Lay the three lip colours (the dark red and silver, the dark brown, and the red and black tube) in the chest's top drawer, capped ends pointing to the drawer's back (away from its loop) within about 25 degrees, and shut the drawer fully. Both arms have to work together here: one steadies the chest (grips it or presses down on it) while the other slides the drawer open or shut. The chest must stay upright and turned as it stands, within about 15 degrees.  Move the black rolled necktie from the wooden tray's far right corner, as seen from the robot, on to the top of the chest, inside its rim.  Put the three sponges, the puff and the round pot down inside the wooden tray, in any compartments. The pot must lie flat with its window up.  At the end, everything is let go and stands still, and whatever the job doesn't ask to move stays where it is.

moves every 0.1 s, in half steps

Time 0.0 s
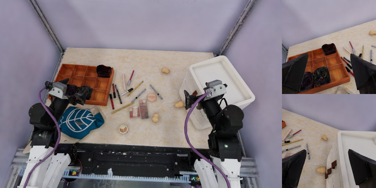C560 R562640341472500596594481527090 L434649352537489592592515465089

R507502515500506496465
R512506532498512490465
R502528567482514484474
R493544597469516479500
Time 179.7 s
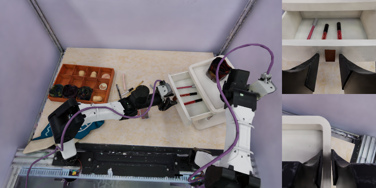C560 R616658328579557522527500404015 L547671343596509528528501404040

L591522523496496506500
L594520524496498506500
L582520518495498504500
L575518515495498504500
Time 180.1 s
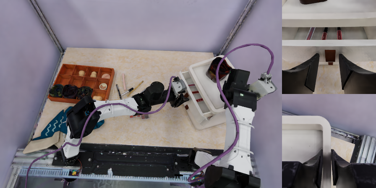C560 R616658328579557522527500404015 L563671348596509527527501404040

L556520508495498504500
L546520506495498504500
L538520503
L536518502
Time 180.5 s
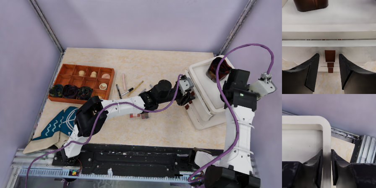C560 R616658328579557522527500404015 L570670350596509527527501404040

L530514500496500502500
L525510498497500499500
L518512496
L513514494
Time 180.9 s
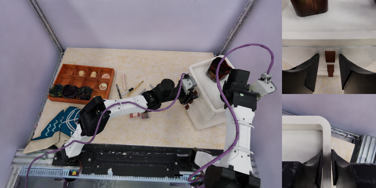C560 R616658328579557522527500404015 L573669351596508527527501404040

L510516493
L507516492
L507518492
L509518491
L508516494
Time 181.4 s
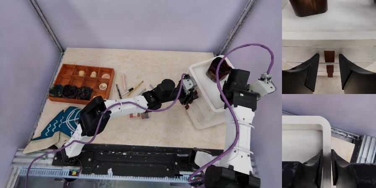C560 R616658328579557522527500404015 L573670350596508527527501404040

L506514495
L505512496
L505512498
L505512498
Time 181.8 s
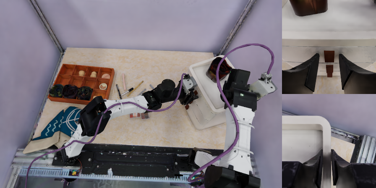C560 R616658328579557522527500404015 L573670350596508528528500404040

L505512498
L505512496
L503512497
L503510497
L503510497
L505510496
L503510497
R499500498500502500531 L491504491504502498500
R499500498500502500531 L478496486505504496500
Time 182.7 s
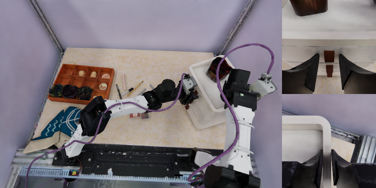C560 R616658329579557523528500404030 L573670350596508528528500404040

R499500498500502500528 L448498477505504496500
R503500497 L418500469
R501490488496504502500 L390466464502500499500
R498482481493504503500 L379412464505500496500
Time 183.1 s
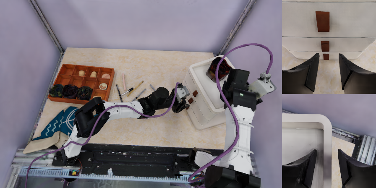C560 R615658328578558522528498404045 L563683344595518527527498404040

R498452481493504503500 L396372472508498488500
R500426485498506501500 L411374478508498488500
R496414477500508500500 L434414484506500493500
R493420466500512500500 L443462490
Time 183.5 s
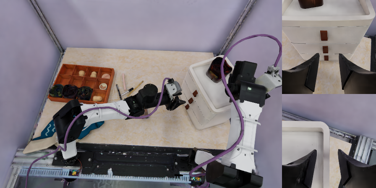C560 R615647328578559522528499404045 L554663340596508527527500404040

R474444442497512499500 L454494494500500504500
R459462424497510497500 L458498495
R458480420497508497500 L462490497
R466480423500510496500 L465476500
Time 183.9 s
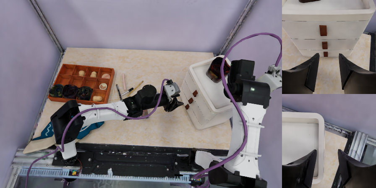C560 R608642321577560522529497404045 L553665339596511527527499404040

R480476436506512493500 L468472501
R487476451506510493500 L470476500
R493482470506506493500 L471480500
R496482482506504495500 L470480500
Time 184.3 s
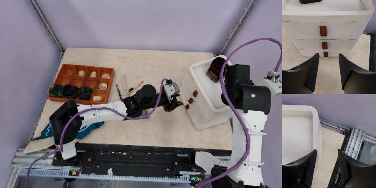C560 R604641316577560522530498404045 L552665339596511527527499404040

R502482486506504495500 L474480501
R505482487506506495500 L481484502
R508484488506506495500 L493494503
R508484488506506493500 L500508500
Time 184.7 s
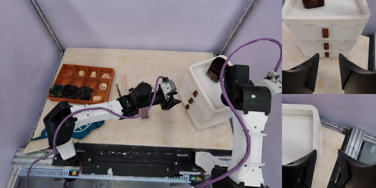C560 R604640316577560523530498405045 L549660339596509527527500404040

R509486490506506493500 L502514499
R509486490506506493500 L503514501
R509486490505506496500 L503512501
R505488491505506496500 L503510501
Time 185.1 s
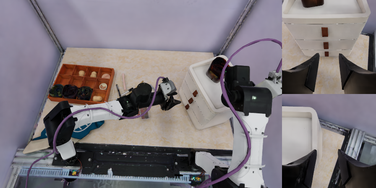C560 R604639315578558523529499404045 L549661339596509527527500404040

R505494496 L503508501
L503508501
L503508501
L503508501
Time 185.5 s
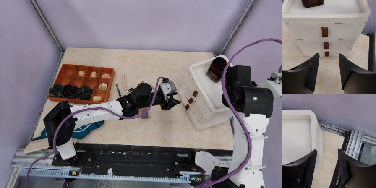C560 R605638315579557522527500404045 L549661339596509527527500404040

R498504501 L503508501
R498504501 L503508501
R498504501 L503508501
R498504501 L503506501
hold
